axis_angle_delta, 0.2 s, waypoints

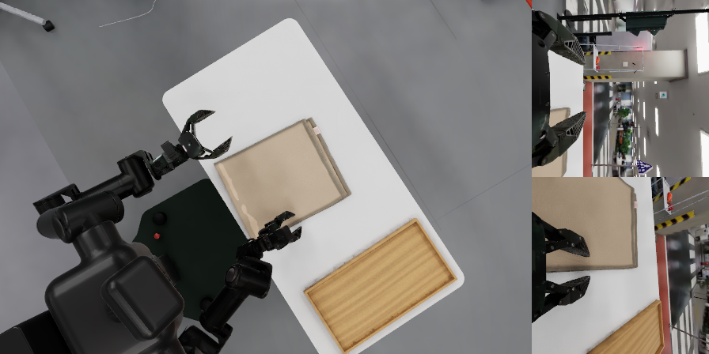R 452 -72 39, 73 -3 -69, -5 -100 -2, 43. L 418 325 226, 100 7 5, 7 -100 0, 94. Camera 387 32 1440, 4 6 -100, 87 -50 0

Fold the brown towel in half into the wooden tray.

right position: 0.3 0.0 -0.6; rotation: -0.63 0.78 -0.08 1.1; gripper: 4.2
